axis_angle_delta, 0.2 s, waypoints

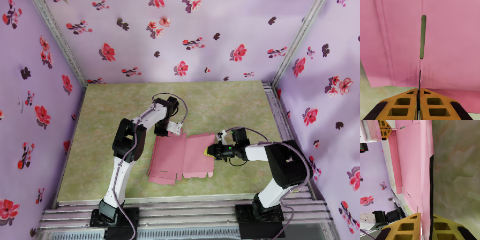R 268 -102 55, 14 87 -47, -7 -46 -88, 2. L 400 122 28, 5 16 -99, -99 12 -3, 0. Camera -150 43 986, 55 -2 -84, -3 -100 1

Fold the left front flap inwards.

right gripper: 0.0
left position: -0.2 0.0 -0.6; rotation: 0.95 0.12 -0.29 3.7; gripper: 0.0
